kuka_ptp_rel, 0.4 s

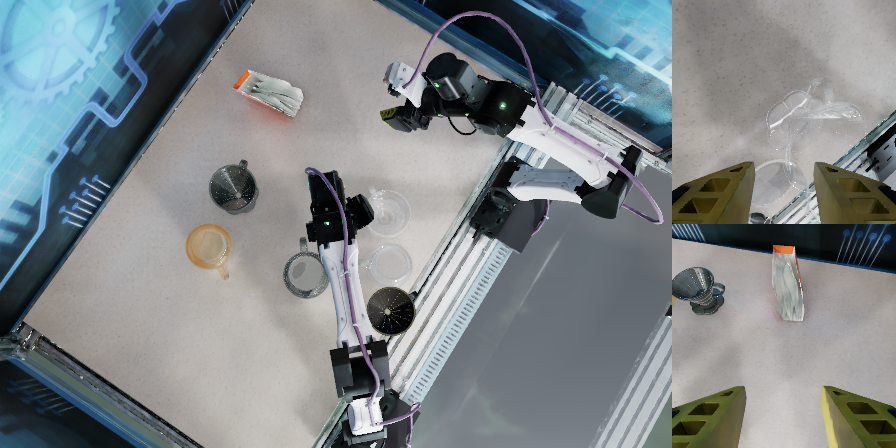R joints 1 62 63 -43 -10 -8, 316 -267 264, 74 20 -65, 25 -97 -2, 47. L joints -47 118 103 -61 21 -21, 262 -63 127, -10 -39 -91, -47 -79 39, 38. Camera 191 149 1394, 7 -14 -99, -84 -54 1

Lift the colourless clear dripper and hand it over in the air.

R: PTP_REL {A1 0.05, A2 -0.01, A3 -0.06, A4 0.15, A5 0.07, A6 -0.04}
R: GRIP(47.9)
L: PTP_REL {A1 0.03, A2 0.06, A3 0.19, A4 -0.10, A5 0.19, A6 0.22}
L: GRIP(37.6)
